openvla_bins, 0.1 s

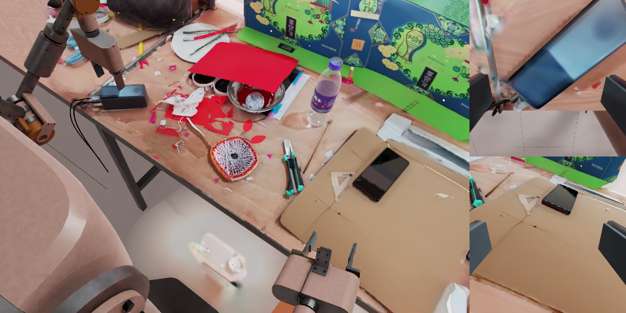R 210 188 786, 47 -52 71, 88 19 -43, 78. L -355 -222 1050, 0 54 84, 80 50 -32, 78. Camera 867, 0 -54 -84

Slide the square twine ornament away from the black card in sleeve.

124 124 129 126 130 122 254 128 128 128 128 128 128 255
